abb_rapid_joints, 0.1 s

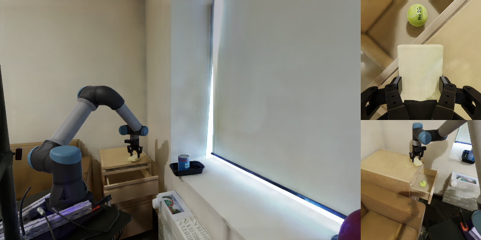R joints -175 -47 88 -131 -90 176, 668 195 30, -1 -1 -100, -16 99 0, 55. Camera -458 -813 531, 88 45 -13, 46 -89 1
MoveAbsJ [-174.7,-46.5,88.2,-131.2,-90.1,175.9], vmax, fine, tool0;
g_MoveTo 55.0;

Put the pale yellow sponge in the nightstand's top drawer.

MoveAbsJ [-178.9,-56.3,96.3,-130.0,-89.8,161.7], vmax, fine, tool0;
g_MoveTo 14.7;
